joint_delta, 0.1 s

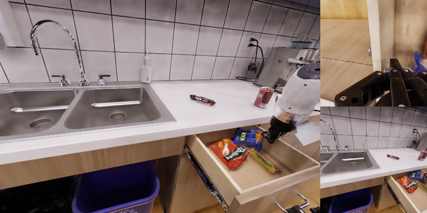R joints -9 24 -11 -140 -96 169 73, 446 -145 110, 21 -34 -92, 2 94 -35, 0. Camera 146 456 462, 86 -25 -44, -25 -97 6

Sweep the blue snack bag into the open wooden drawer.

R506540515543467522565500
